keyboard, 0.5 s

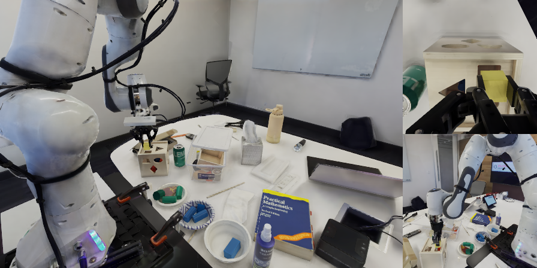R -284 470 863, 0 100 0, -100 0 -8, 30. Camera 650, -1 43 90, 100 2 0

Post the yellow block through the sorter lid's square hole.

> x30
